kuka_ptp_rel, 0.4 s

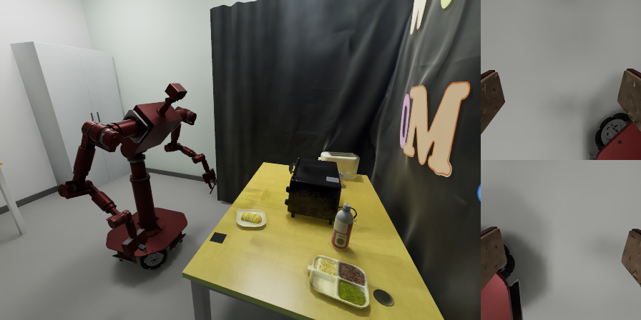R joints 117 -75 -87 -76 18 53 -9, 320 -412 -320, 12 -1 -99, 2 -100 1, 74. L joints 62 90 -73 -95 11 60 -20, 424 388 -223, 32 -1 -95, -1 -100 1, 74. Base. Camera 1188 -1141 641, -29 89 -34, 95 31 0

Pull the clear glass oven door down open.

L: PTP_REL {A1 -5.27, A2 0.69, A3 1.40, A4 -10.59, A5 2.50, A6 6.81, A7 -0.22}
